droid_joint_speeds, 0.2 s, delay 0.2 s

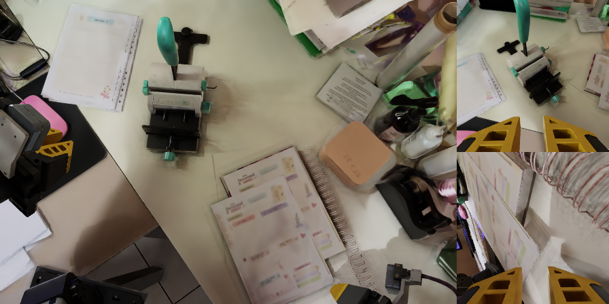R joints -55 85 22 -61 -44 -42, 124 -206 31, 33 73 -60, -29 -52 -80, 15. L joints 35 53 58 -62 46 47, 234 250 253, 73 -37 -58, -45 -89 1, 13. Camera 156 4 758, 23 5 -97, 23 -97 0

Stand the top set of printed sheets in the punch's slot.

[0.21, -0.16, -0.07, 0.13, -0.09, 0.27, 0.84, 0.00, 0.00, 0.00, 0.00, 0.00, 0.00, 0.86]
